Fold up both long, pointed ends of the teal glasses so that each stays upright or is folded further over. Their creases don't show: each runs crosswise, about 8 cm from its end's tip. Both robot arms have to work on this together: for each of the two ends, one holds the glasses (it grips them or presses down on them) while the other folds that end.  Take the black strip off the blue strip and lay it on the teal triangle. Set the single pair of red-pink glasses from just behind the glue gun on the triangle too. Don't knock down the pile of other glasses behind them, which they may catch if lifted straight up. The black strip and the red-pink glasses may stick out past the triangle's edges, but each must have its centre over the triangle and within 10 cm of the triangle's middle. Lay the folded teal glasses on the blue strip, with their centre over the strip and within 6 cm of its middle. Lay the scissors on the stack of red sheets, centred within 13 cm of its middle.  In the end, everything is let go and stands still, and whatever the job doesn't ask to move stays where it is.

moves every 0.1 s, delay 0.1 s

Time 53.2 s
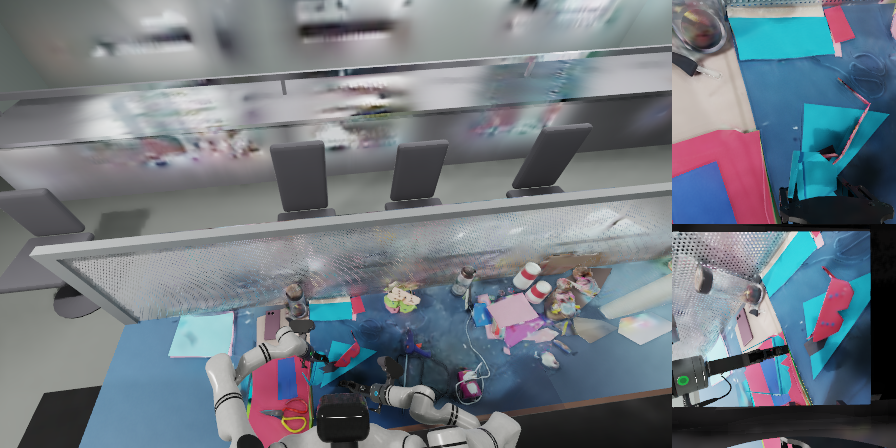C549 R508805318434570526565571474063e609744272 L475823346521597509597480487052e415730308

R539505503 L466510496500490507500
R539506500 L466510496500490507500e490508488
R524504501 L466510496501490507500e491509487
R510502501 L467512494500490506500
L468512494500489506500
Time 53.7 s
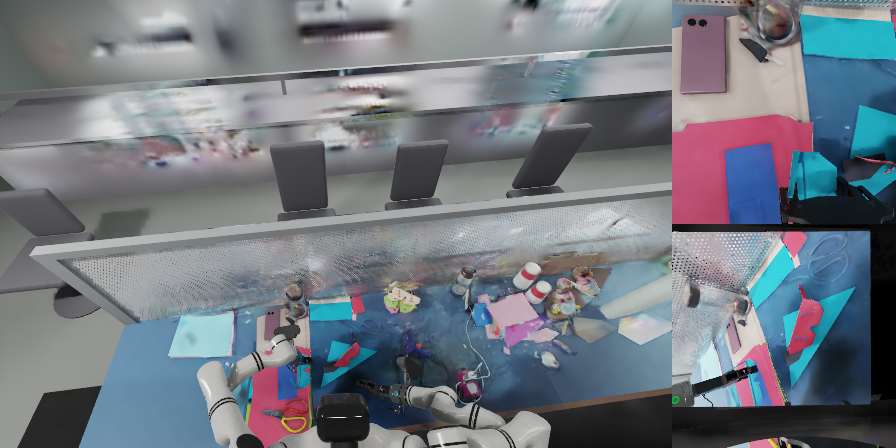C549 R521807319435571527566571473065e619730270 L460827345509599513599490504052e410732304

L466511496501488508500
L471514496500493506500
L476515497500497503500
L483512497
L487511497
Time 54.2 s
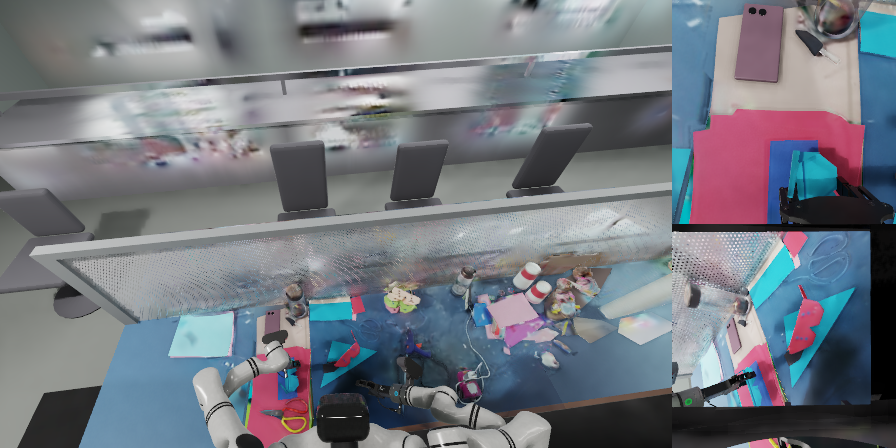C549 R521807319435571527566571473065e619730270 L446834343499599514598499518052e408734300

L489511499
L491510498
L494508499
L495507498
L497506498e501507495
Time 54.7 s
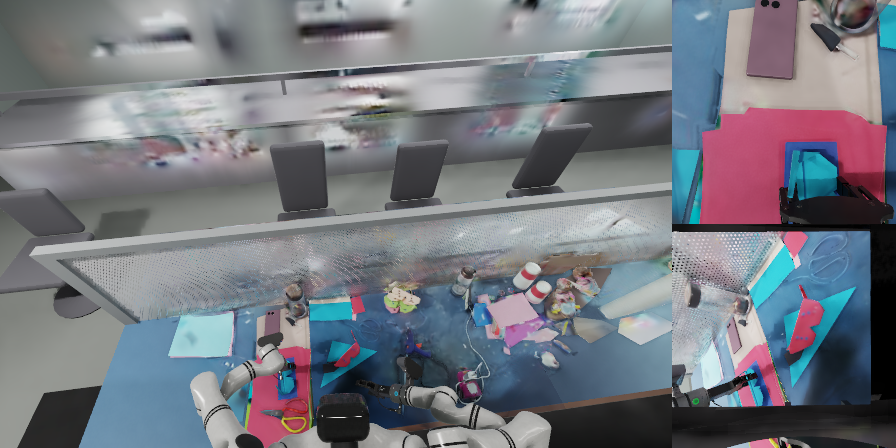C549 R521807319435571527566571473065e619730270 L441838343498599514598499518052e406736297

L499507499e503508496
L500508498
L501507498
L500505499
L501503499
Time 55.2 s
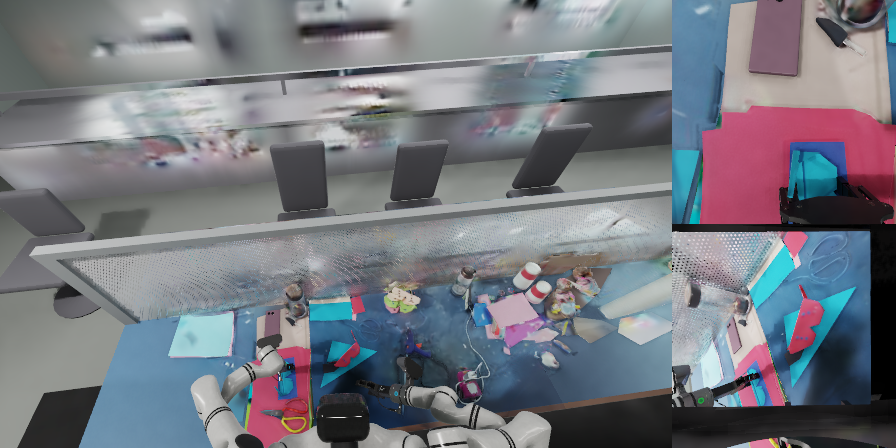C549 R521807319435571527565571473065e619730270 L439841343498599514598499518052e407738295

L501502499
L502501499
hold
L501501499
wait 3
L500500499500499500515
L500500500500499500515
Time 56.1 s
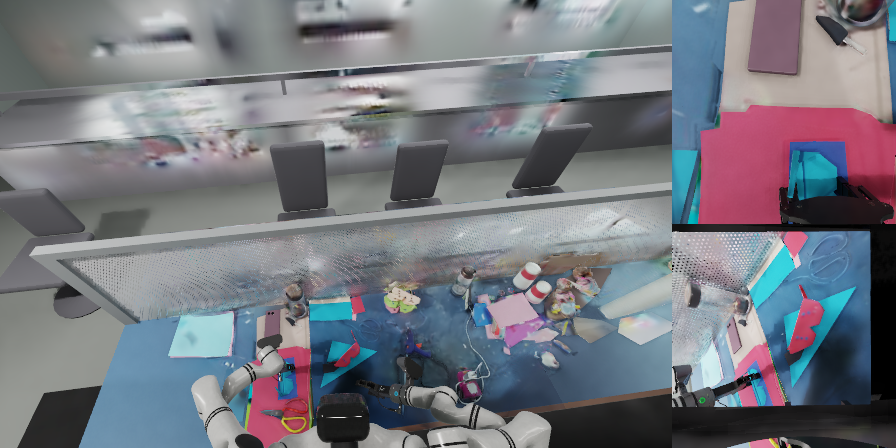C549 R521807319435571527565571473065e619730270 L440842343498599514598499518053e407738295

L500500500500500500510
hold
hold
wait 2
L501487496
L502474492
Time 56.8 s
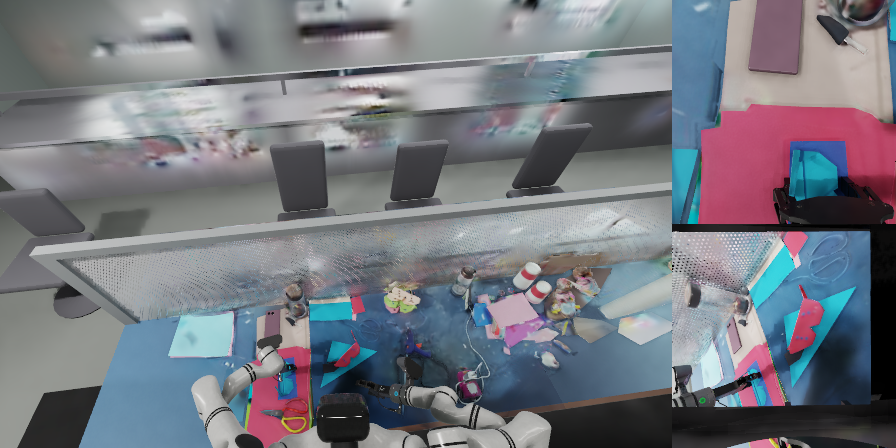C549 R521807319435571527565571473065e619730270 L441840342499599514598498518065e406737295

L498469490
L496469487
L496467490
L496466494
L489469498e490486497
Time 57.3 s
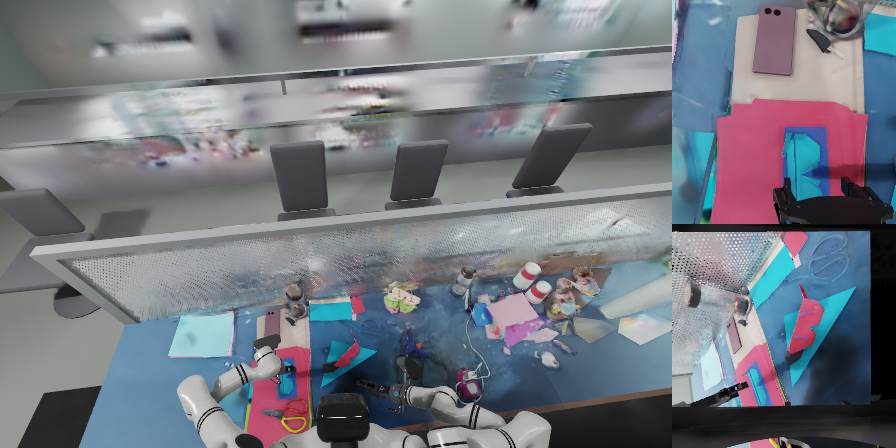C549 R521807319435571527565571473065e619730270 L442823336499599514598498519065e400730293

L482472498e488486492
L473482496
L473490497
L475494498
L486496499
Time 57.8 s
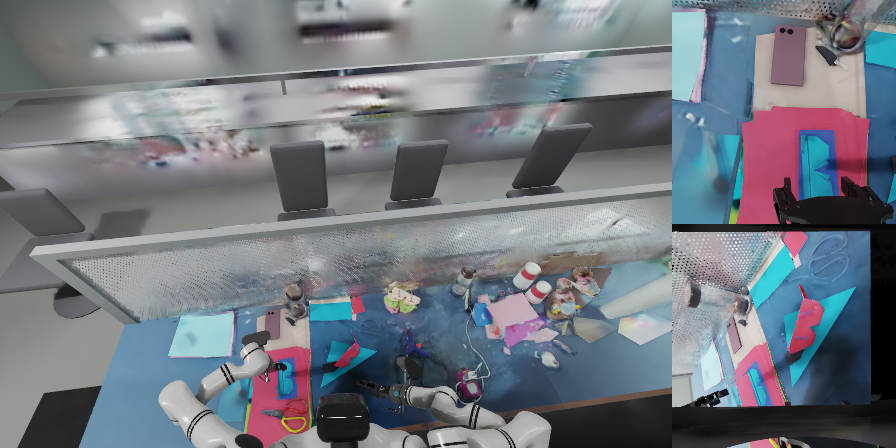C549 R521807319435571527565571473065e619730270 L432814336499599514598499518065e394724289

L488497499
L488497499
L486497499
L489497500
L491497500
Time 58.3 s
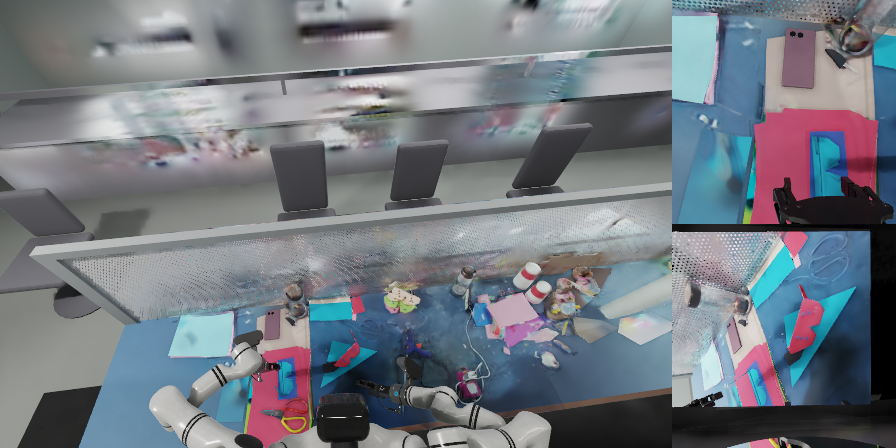C549 R521807319435571527565571473065e619730270 L428813335499599514598499518065e391721287

L491498500
L491498499
L491498499
L493498500
L496499500
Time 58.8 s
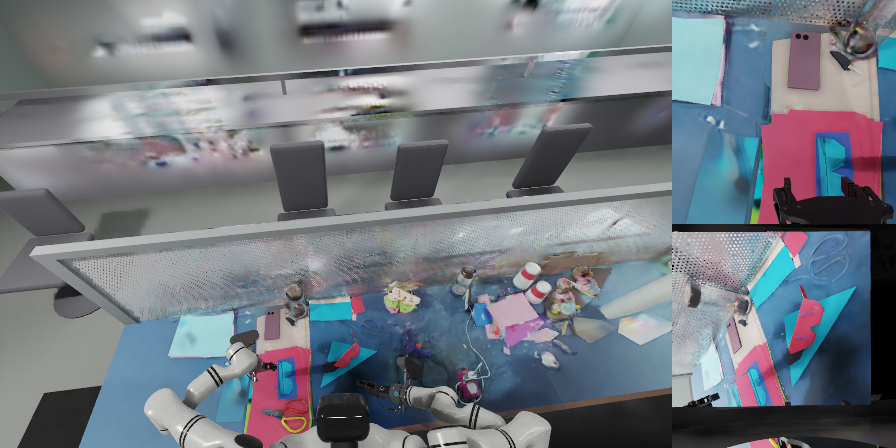C549 R521807319435571527565571473065e619730270 L424812335499599514598499518065e390719285

L498500500
hold
hold
hold
hold
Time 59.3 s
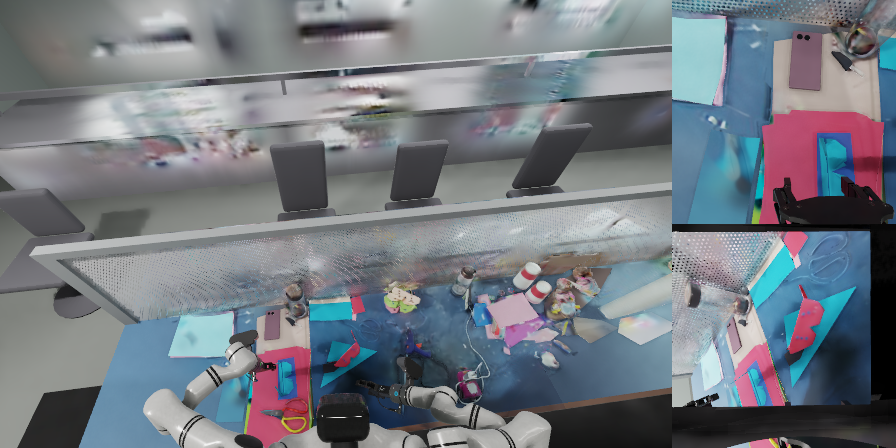C549 R521807319435571527565571473065e619730270 L424812335499599514598499518065e390719285

hold
hold
hold
hold
hold
